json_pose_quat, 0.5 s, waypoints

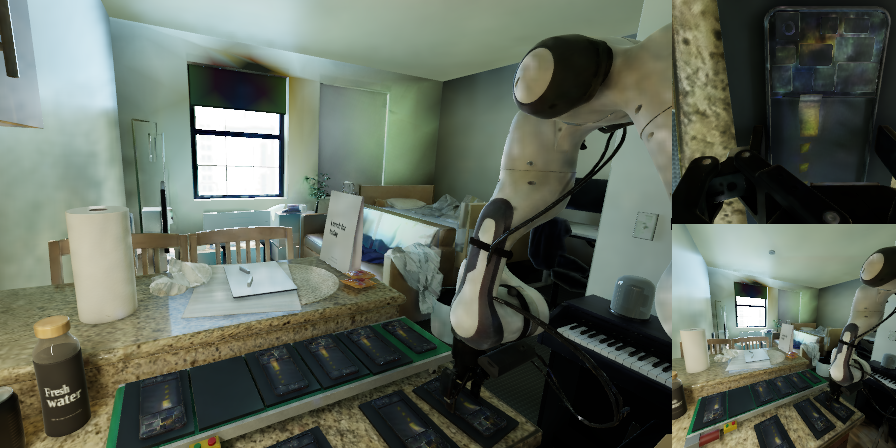R 398 -115 13, 0 0 -100, -5 100 0, 83. Camera -20 470 547, 85 -48 -20, -48 -87 4
{"arm": {"position": [0.398, -0.115, 0.013], "rotation": [0.001, 0.025, -1.000, 0.001], "gripper": 0.083}}

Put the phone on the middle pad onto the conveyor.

{"arm": {"position": [0.398, -0.094, 0.055], "rotation": [0.002, 0.023, -1.000, -0.001], "gripper": 0.089}}
